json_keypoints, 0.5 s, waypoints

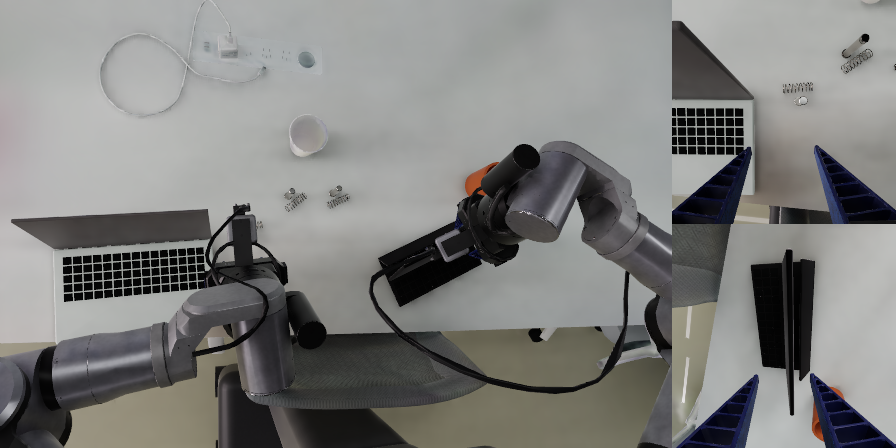R 344 -240 174, -20 -8 -98, 91 37 -21, 53. L 316 169 123, 37 3 -93, 9 -100 0, 64. Camera 292 202 912, 11 -25 -96, -3 -97 25
{"right": {"points": [367.9, -229.6, 290.8, 311.2, -253.1, 181.3, 377.5, -226.3, 165.7]}, "left": {"points": [271.5, 164.9, 235.0, 319.2, 127.0, 123.4, 311.9, 210.7, 123.5]}}

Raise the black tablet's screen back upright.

{"right": {"points": [351.0, -234.2, 332.2, 291.7, -259.6, 219.2, 383.4, -221.1, 206.9]}, "left": {"points": [271.4, 165.1, 234.9, 319.2, 126.9, 123.3, 311.8, 211.2, 123.4]}}
